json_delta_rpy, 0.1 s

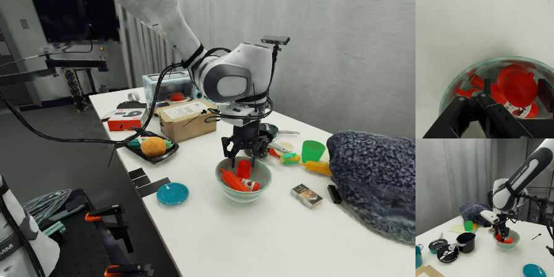R 580 -50 83, 0 0 -100, 87 -50 0, 58. Camera 212 -412 470, 47 72 -50, 84 -55 0

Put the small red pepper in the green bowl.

{"arm": {"position": {"x": 0.1, "y": 0.1, "z": 4.8}}}
